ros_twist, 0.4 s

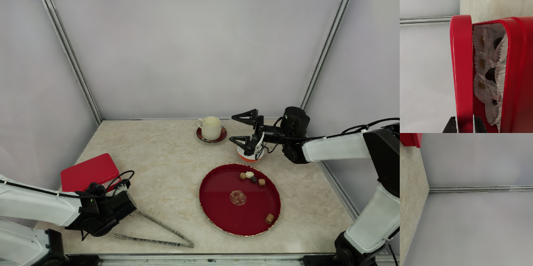R 350 -118 252, 25 97 0, 0 0 100, 90. L 223 369 96, 82 53 -23, -20 -11 -97, 15. Camera -166 0 666, 77 0 -64, 0 -100 -1

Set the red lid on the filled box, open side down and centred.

right_twist: {linear: {x: 0.000, y: 0.000, z: 0.000}, angular: {x: 0.00, y: 0.00, z: 0.00}}
right_gripper: {position: 0.090}
left_twist: {linear: {x: -0.012, y: -0.010, z: -0.015}, angular: {x: 0.02, y: -0.07, z: 0.01}}
left_gripper: {position: 0.000}
